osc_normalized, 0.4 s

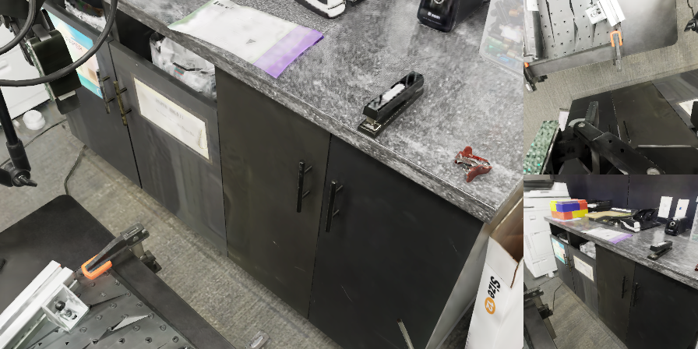R 299 131 680, 7 8 -99, 17 98 9, 89. Camera 122 -360 1052, 48 48 -73, 71 -70 0

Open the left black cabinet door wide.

[0.161, 0.126, 0.017, 0.092, -0.011, 0.047, -1.00]
